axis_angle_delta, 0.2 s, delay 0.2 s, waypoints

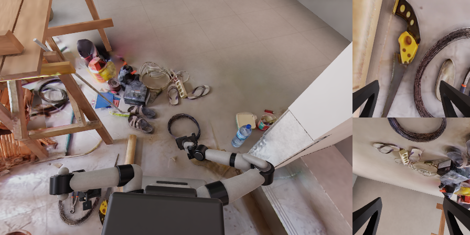R 393 -75 379, 76 4 -64, -26 93 -26, 74. L 41 467 197, -30 -7 -95, -29 96 2, 73. Camera -107 -7 1415, 52 0 -85, 4 -100 3

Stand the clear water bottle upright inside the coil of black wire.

right position: 0.0 0.0 0.0; rotation: -0.06 0.60 0.80 0.3; gripper: 7.5
left position: 1.0 0.8 3.4; rotation: 0.10 -0.94 0.32 4.8; gripper: 7.5
